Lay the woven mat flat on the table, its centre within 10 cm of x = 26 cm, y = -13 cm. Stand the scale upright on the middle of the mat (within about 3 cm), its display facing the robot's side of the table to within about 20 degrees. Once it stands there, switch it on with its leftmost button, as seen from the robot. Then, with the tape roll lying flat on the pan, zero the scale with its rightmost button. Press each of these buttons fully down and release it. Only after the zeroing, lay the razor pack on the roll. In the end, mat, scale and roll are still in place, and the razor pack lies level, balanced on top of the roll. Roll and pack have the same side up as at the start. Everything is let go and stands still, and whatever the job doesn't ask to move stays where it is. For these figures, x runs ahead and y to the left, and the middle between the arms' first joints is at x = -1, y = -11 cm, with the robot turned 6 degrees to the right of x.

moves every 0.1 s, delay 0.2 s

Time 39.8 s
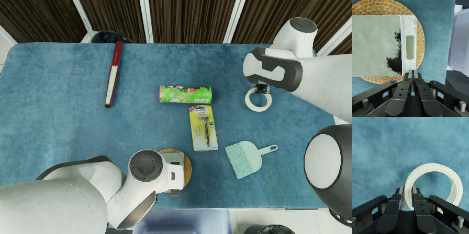C568 R585693357500600500502500400012e572569257 L486700266497600498500498400002e449542222

L502505501
L502505501
L502505501
L502505501
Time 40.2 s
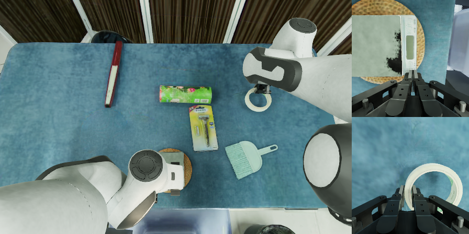C568 R584694358500600500502500400012e571568257 L486700266497600497501497400002e449542221

R489499492 L502497499
R479499484 L502490497
R460498470 L497482500
R445496456 L492475504
R433493445 L475471516501501499499
R427490437502503498490 L460470526
R426488433503503498490 L445471536503501499499
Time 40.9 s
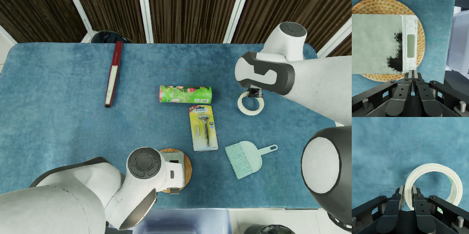C568 R572695351498600498504498400012e568565254 L485697267498600496502497400002e447541218

R428488431503503497490 L434473539
R430488430503503497490 L434476537
R432489431504504498490 L437478534502502500499
R433489432504504498490 L451481526
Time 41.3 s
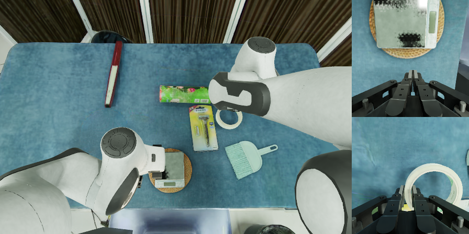C568 R549694335498600496504497400012e560558246 L468690280499600499502499400002e442540212

R435490433504503498490 L463483521
R435490434504503498490 L479487512
R435490436504503498490 L490491505
R436491438505503498490 L497493501
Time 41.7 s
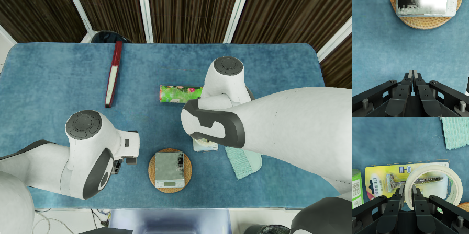C568 R526693317499600496504496400012e553552238 L455687288499600500502500400002e439540210

R438493439505503498490 L499494499
R447498446505503498490 L499495498
R456502453505503499490 L499495498
R476509469505503499490 L499495499
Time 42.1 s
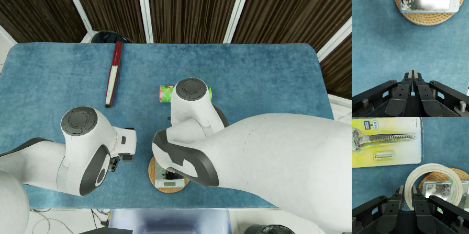C568 R503692299499600496503496400012e547549230 L455686288498600500501500400002e438540210

R491515482505503499490 L499495499
R502516492504502499490 L500497499
R505516497504502499490
R505513498504502499490 L501500499
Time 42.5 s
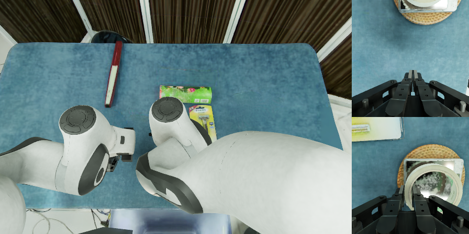C568 R498694293500600497503497400012e545549229 L454685288498600500500500400002e438540208

R504509499504502500490 L501501498
R503505499504502500490 L501502498
R502503498504502500490 L501502498
R503502498504502500490 L500502499
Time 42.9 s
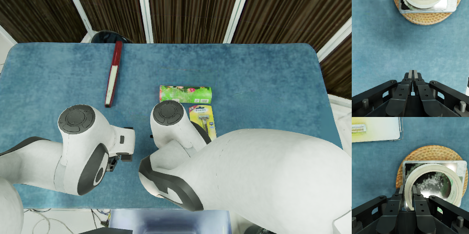C568 R498696293500600497503497400012e544549231 L454685288499600500500500400002e438540208

R503502498504502499490 L500502499
R503502497503502499490
R502501496
R501500497
